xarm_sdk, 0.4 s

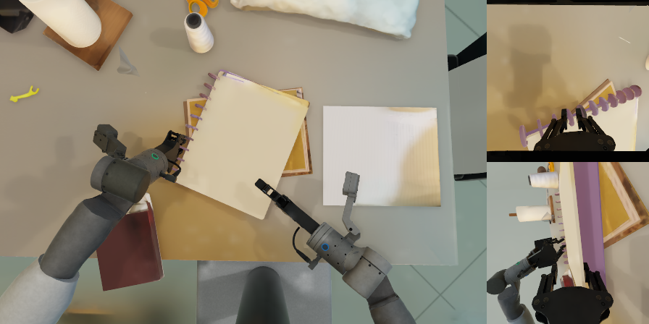R 316 -6 60, 62 74 -26, -17 -20 -96, 45. L 411 182 21, 36 -16 -92, 85 -36 39, 17. Camera 295 -4 861, 9 5 -99, 0 -100 -5
right.set_servo_cartesian([316.2, -5.9, 60.1, -105.3, -0.2, -40.3])
right.set_gripper_position(531)
left.set_servo_cartesian([411.1, 181.6, 20.6, 156.9, 0.3, 67.1])
left.set_gripper_position(194)

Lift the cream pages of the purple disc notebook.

right.set_servo_cartesian([319.0, 2.8, 87.9, -104.9, -2.4, -39.6])
right.set_gripper_position(524)
left.set_servo_cartesian([407.9, 202.2, 47.0, 155.7, 0.5, 66.8])
left.set_gripper_position(185)
